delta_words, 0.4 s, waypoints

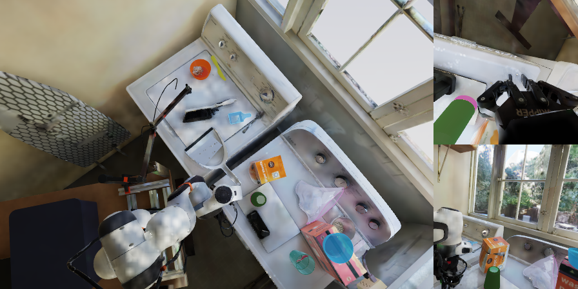R 30 1322 2, 0 100 0, -78 0 63, 28. Camera 1345, 1 98 20, 100 -1 0

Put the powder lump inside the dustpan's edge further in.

R down 19 away 2 tipaway 0 close 1
